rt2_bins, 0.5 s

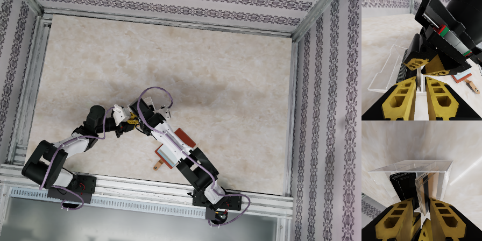R 299 37 59, 24 30 -92, -86 -38 -35, 24. L 282 68 72, 33 -84 -43, -86 -46 24, 13. Camera 55 -150 1451, 18 2 -98, 11 -99 0

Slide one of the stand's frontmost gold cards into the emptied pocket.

0 128 128 129 128 128 128 189 128 128 128 128 128 128 218
